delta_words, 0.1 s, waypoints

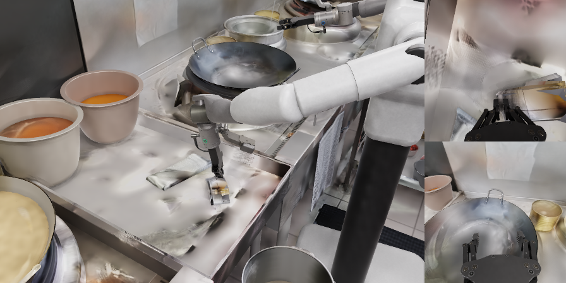R 288 529 1641, -94 24 24, 25 2 97, 70. L 29 839 1033, 21 97 9, -15 12 -98, 9. Camera 875, 0 56 83, 100 0 0

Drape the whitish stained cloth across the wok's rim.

R right 0 tipaway 0 open 1 L left 2 up 9 tipaway 0 open 22
